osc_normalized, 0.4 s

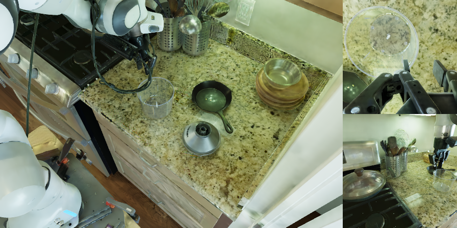R 491 99 161, 1 -8 -100, 1 100 -8, 39. Camera 60 -422 852, 42 38 -83, 67 -74 0

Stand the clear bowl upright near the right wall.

[-0.062, -0.016, -0.259, -0.002, -0.118, 0.003, 0.10]
